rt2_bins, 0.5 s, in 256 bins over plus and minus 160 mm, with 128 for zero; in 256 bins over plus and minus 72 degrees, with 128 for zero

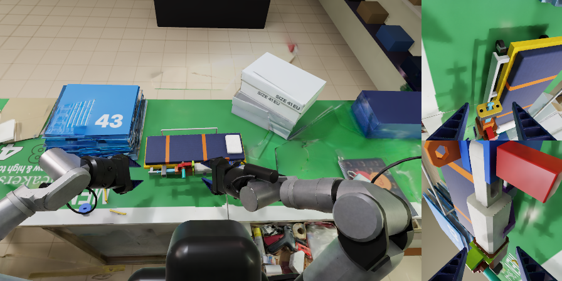R 421 -23 152, 61 49 -62, -69 -5 -72, 55. L 410 201 158, 41 -38 -83, 91 20 36, 50. Camera -5 -1 922, 59 -6 -81, -4 -100 4

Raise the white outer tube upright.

0 136 134 122 128 128 128 117 128 128 128 128 128 128 136
